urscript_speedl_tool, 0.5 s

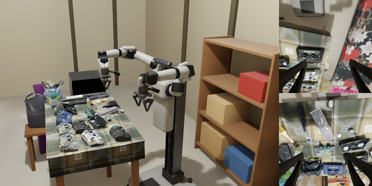R -248 601 1795, 0 100 0, 29 0 -96, 89. L 20 605 1417, 0 100 0, 53 0 -85, 89. Base. Camera 816, 0 34 94, 100 0 0

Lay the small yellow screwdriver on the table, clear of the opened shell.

speedl(in_tool([0.000, 0.000, 0.000, 0.00, 0.00, 0.00]), a=5) # right
rq_move(2) # right
speedl(in_tool([0.000, 0.000, 0.000, 0.00, 0.00, 0.00]), a=5) # left
rq_move(3) # left
set_base([0.048, 0.004, 0.037])
